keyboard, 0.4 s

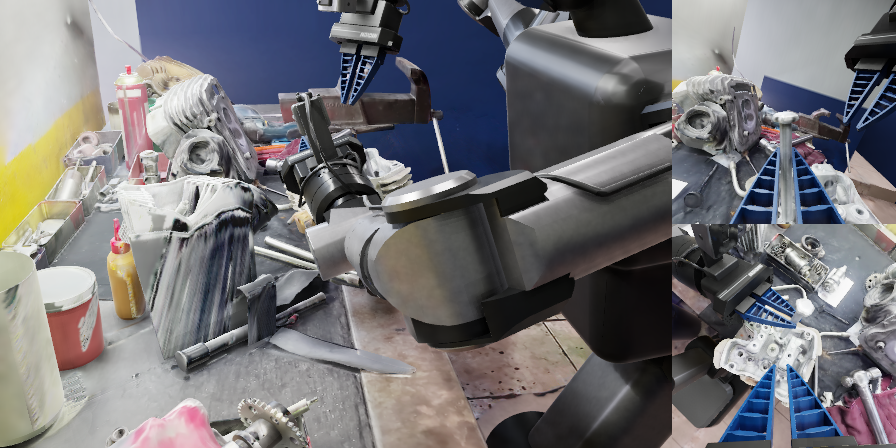R 21 233 1020, -28 90 -34, -76 0 65, 11. L -40 292 976, -27 -17 95, 92 -32 21, 12. Camera 432, 0 40 92, 100 0 0

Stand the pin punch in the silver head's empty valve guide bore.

R> x1 L> d2 f7 x12
